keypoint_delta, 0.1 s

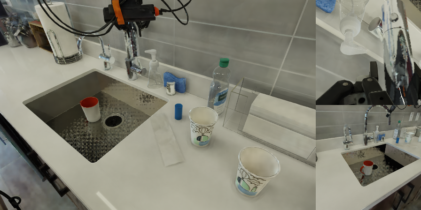R -94 209 689, -2 86 51, -100 2 -6, 37. Camera 498, -3 62 79, 100 5 0

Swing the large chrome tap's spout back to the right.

R527506511494503499486500493
